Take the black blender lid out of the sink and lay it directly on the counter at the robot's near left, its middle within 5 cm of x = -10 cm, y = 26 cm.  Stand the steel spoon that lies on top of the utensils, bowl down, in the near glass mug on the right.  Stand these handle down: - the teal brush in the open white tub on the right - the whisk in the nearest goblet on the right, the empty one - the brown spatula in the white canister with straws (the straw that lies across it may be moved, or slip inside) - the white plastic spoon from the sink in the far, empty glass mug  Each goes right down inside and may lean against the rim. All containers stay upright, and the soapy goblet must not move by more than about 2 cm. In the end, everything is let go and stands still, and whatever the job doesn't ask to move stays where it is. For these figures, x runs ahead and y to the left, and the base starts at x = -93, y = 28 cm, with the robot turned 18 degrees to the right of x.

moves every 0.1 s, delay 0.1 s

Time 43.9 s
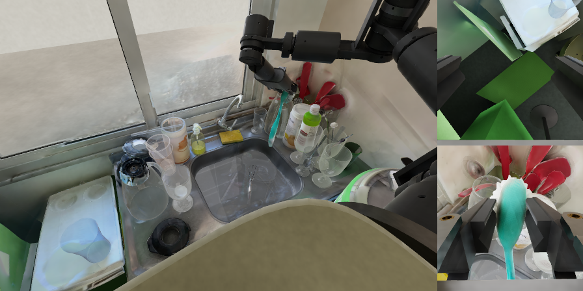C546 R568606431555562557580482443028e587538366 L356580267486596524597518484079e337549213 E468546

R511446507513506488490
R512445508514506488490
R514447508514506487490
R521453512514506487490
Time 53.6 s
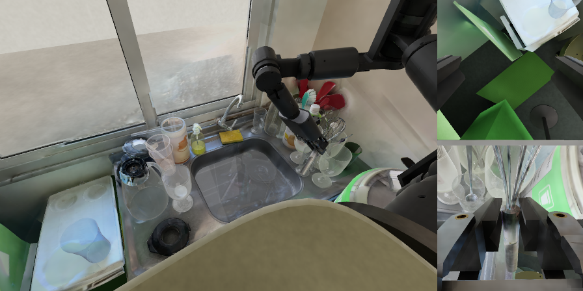C546 R586621368565575510546472416016e597541365 L355580267486596524597518484079e337549213 E468546

R543473514514506488490
R543472513513506488490
R542473512514506489490
R541473512515505490490e514485493
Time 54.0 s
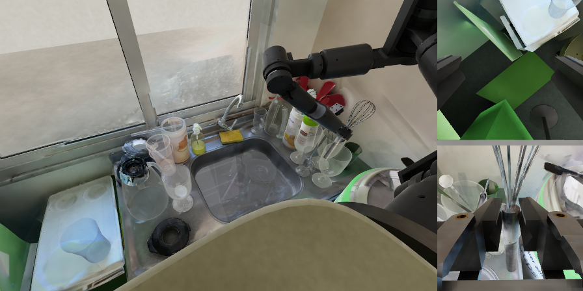C546 R605609374578560517534483407016e603538363 L355580267486596524597518484079e337549213 E468546

R541473512515504490490e514483492
R540474512516504490490
R522485507509503495490
R506496502
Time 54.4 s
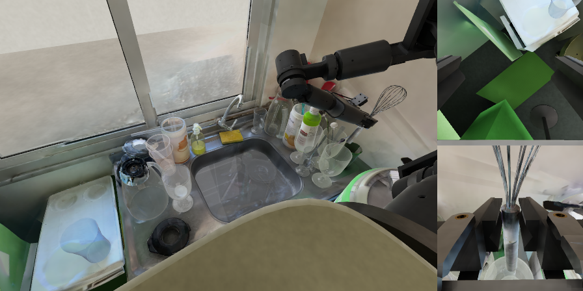C546 R621599378587544523526499404016e608533360 L356580267486596524597518484079e337549213 E468546

hold
hold
hold
R498508501e495505503
R492529503e485518509
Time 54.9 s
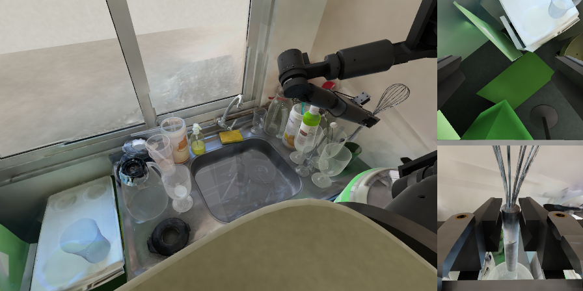C546 R621599379587544523526500403016e608534361 L356580267486596524597518484079e337549213 E468546

R488553502501500499490e474533515
R488567498e470543515
R491564493e474543511
R495545493e483531505
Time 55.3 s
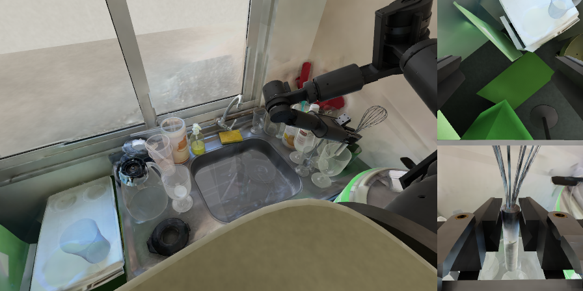C546 R617621379587543523525501403016e600545365 L355580267486596524597518484079e337549213 E468546

R498518496e493514502
R500503499
hold
hold
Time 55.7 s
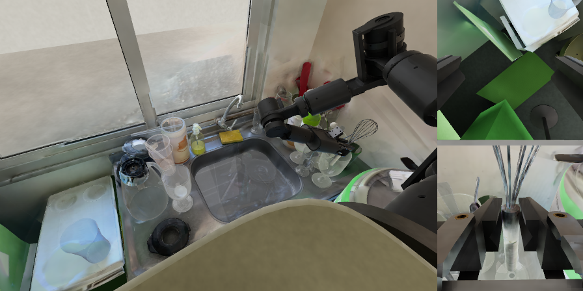C546 R616629377587543523526500403016e596552366 L355580267486596524597518484079e337549213 E468546

hold
R498506500
R497512500
R497515499
R496514499e501524499
R496514500e502525498
